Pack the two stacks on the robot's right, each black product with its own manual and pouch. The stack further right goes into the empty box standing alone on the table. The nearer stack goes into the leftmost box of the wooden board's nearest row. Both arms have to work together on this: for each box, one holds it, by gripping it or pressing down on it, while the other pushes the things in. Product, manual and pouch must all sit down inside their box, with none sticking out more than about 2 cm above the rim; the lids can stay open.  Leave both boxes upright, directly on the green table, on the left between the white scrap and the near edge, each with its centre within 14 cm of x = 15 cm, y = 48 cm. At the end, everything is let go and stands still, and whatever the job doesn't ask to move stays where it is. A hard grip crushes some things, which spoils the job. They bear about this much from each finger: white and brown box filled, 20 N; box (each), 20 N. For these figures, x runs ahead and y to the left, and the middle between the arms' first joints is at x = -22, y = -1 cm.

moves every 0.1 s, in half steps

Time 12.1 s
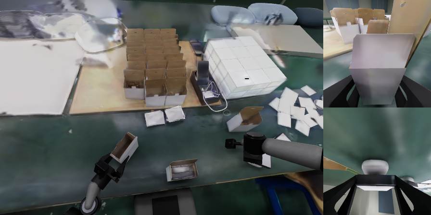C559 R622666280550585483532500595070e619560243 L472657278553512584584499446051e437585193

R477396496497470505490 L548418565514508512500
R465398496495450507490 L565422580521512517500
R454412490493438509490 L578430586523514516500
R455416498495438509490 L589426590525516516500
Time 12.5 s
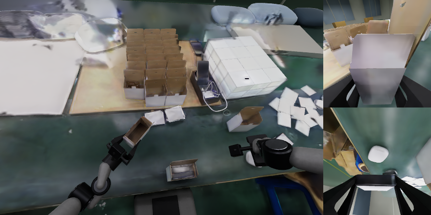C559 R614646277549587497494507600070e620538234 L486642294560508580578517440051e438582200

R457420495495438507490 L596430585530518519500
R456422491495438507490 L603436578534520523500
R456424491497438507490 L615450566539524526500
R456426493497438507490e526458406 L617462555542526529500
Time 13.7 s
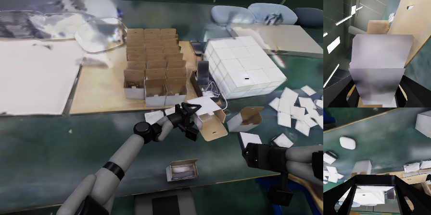C559 R583615270507596528400505507070e628520201 L550627317591503542513592464051e466599230

R448474503495440507490 L519494503507504503500e514518500
R442474504495442507490 L506504497
R436494515495460505490 L507508491
R430510532497478505490 L507500495
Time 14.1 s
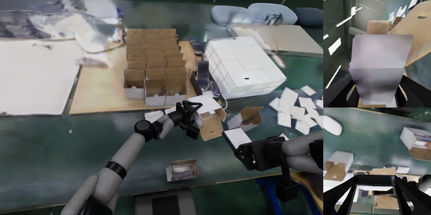C559 R572611273495597525404502473070e624518208 L550627318591503542512593466051e467600230

R442520526496490503490 L507500495
R459516519 L505500495
R480508512e497508521 L503500495
R491502506e505508507 L504500497e501510496
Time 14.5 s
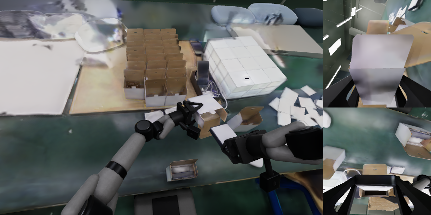C559 R565614277493597524405501469070e621519217 L551626318591503542512593466051e467600230

hold
hold
hold
hold
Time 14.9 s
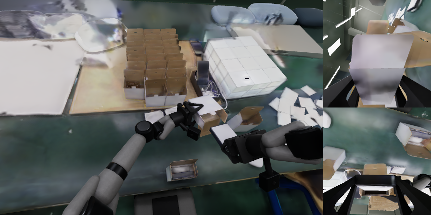C559 R565614277493597524405501469070e621519217 L551627317591504541512593465051e468601229

hold
hold
hold
hold
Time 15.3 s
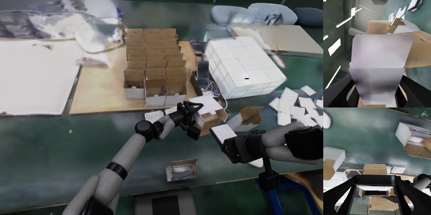C559 R565614277493597524405501470070e621520217 L551627317591504541512593466051e468601229

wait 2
R500502512
R498504523498500500490
R496510545496498499490
R492516560491496497490
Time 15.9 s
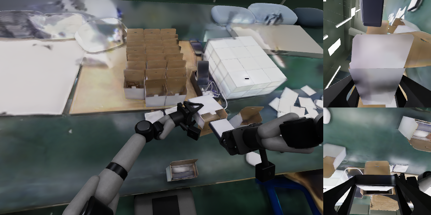C559 R565614282494597524404502471070e620520221 L551627317591504541512593466051e468601229

R485520557489496498490
R482522548492498499490
R479524544494496501490
R479522544494496501490
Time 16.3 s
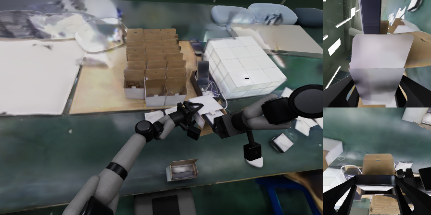C559 R562618296495598520404501471070e613525233 L551627317591504541512593466051e468601229

R480526540494496499490
R484530537496496499490
R488530522496496499490
R494530511494498499490
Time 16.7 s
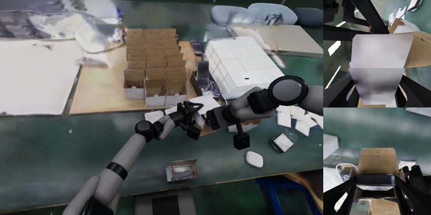C559 R560623303495598518405501470070e609530240 L551627317591504541512593466051e468601229

R496516503496498499514
R498506500498498500509
R502494487500496500506
R506486479
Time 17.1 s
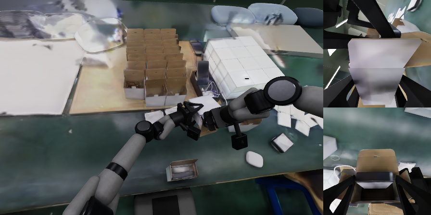C559 R559624302495599516405501469079e609530240 L551627317591504541512593465051e468601229

R516466453
R527454432
R544458427506518497510
R560468433511536494510
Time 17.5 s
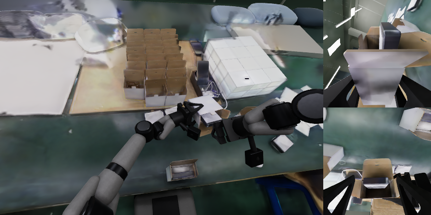C559 R563618290496598518404501473082e615524231 L551627317591504541512593465051e468601229

R566504458511552492507
R561528489511560492500
R557542500509562490500
R553548491507562491500
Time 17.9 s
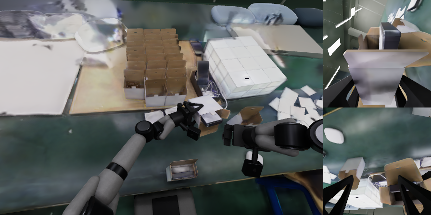C559 R577623286513596525402508520088e621522222 L551627317591504541512593465051e468601229

R553550491507562491500e515526507
R553550491507560491500e513530516
R553554489505562491500
R551552491505562491500
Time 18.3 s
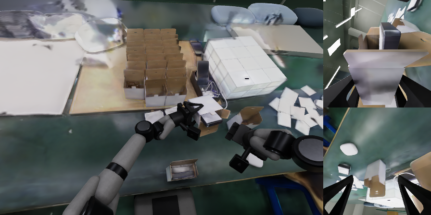C559 R588631286530593521423510563088e623528225 L551627317591504541512593465051e468601229

R549554488505560491500
R549554490507560491500
R551554489507560491500
R551554491505560491500
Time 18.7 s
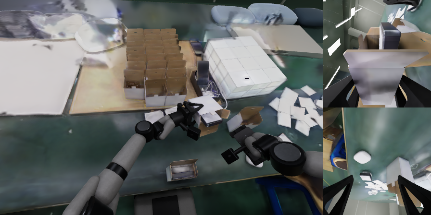C559 R598640284541590512454510588088e622535232 L551627317591504541512593465051e468601229

R548552494507560491500
R548552494507560491500
R547554492507560491500
R548554494507560491500
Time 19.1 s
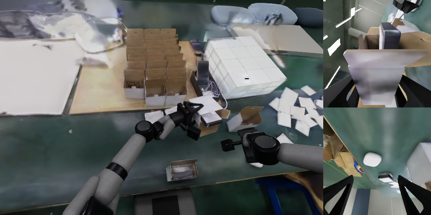C559 R609650283549587493505505600088e620548240 L551627317591504541512593465051e468601229

R542550495507552491500
R537546494507544493500
R526534496505530495500
R518522497501518496500
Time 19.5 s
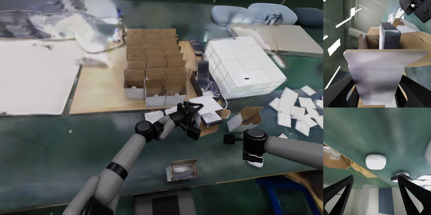C559 R616657282549585481534501594088e620558243 L551627317591504541512593465051e468601229

R506510501502506498500
R501504506
R501500506
R501502504
R501502504
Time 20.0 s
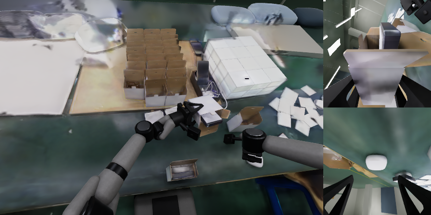C559 R616658282549585481536501593088e620559243 L551627317591504541512593465051e468601229

R503500504
hold
hold
R506510499
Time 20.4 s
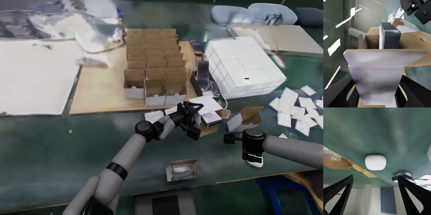C559 R617658283550585482535500594088e620560243 L551627317591504541512593465051e468601229

R511520496
R522540488
R532552486
R538558483
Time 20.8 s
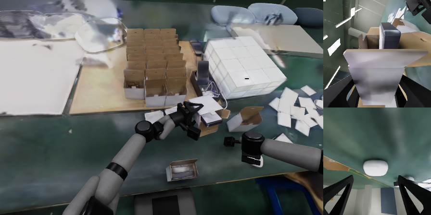C559 R620666281549585481536500593088e621564242 L551627317591504541512593465051e468601229

R535558482498496500500
R527544489
R521532494
R511516502502498500460
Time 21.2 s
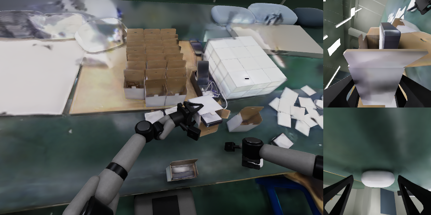C559 R625674278549585481535501594082e623569241 L551627317591504541512593465051e468601229

R507506505502498500460
R503500504502498500473
R503498506500498500489
R503486506500498500489
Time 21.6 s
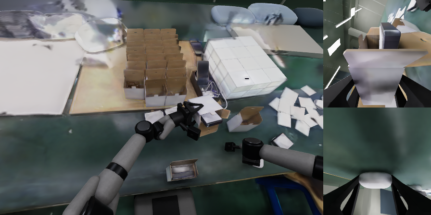C559 R625674278549585481534500594059e623569240 L551627317591504541512593465051e468601229

R501472504500498500489
R498432502500494500490
R492404503498490502490
R477392508497468505490
